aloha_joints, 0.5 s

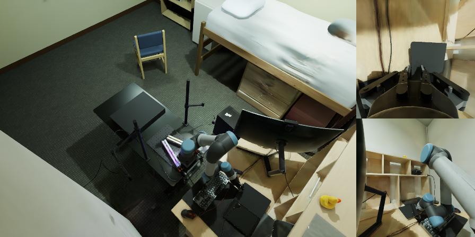R joints -189 -53 140 -219 -81 -94, 535 92 41, 68 6 -73, 73 -4 68, 29. Camera 489 -639 1871, -38 40 -83, 73 69 0
[-3.297, -0.931, 2.443, -3.817, -1.407, -1.649, 0.35]

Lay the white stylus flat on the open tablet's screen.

[-3.310, -0.991, 2.501, -3.813, -1.400, -1.657, 0.34]
